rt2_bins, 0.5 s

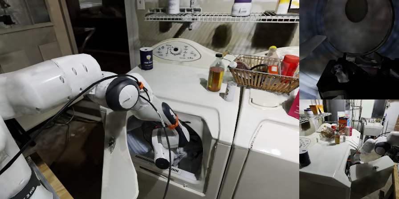R 751 0 -292, 88 40 -27, 41 -91 -1, 80. Camera 38 -449 452, 63 57 -52, 65 -76 -3

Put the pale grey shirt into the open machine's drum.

0 139 126 119 128 130 120 135
